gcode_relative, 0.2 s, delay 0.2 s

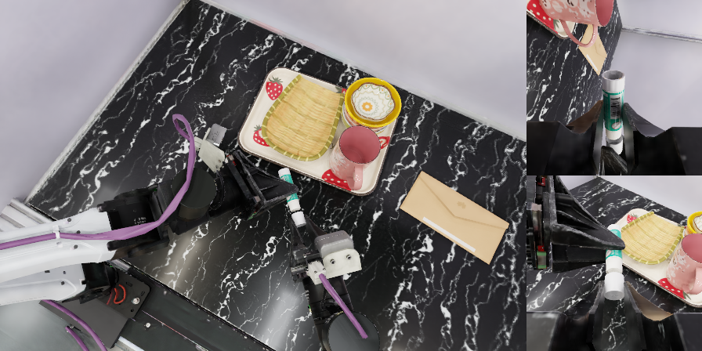R 264 -5 218, 73 68 -8, 68 -73 0, 19. L 306 43 211, 81 -48 -34, 28 -21 94, 19. Camera 148 1 766, 28 15 -95, 47 -88 0

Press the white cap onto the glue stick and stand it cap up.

T1 G91 G1 X0.0 Y0.0 Z0.0 A0.0 B0.0 C0.0 S0.2
T2 G91 G1 X-3.7 Y-3.6 Z0.2 A0.0 B0.0 C0.0 S0.0
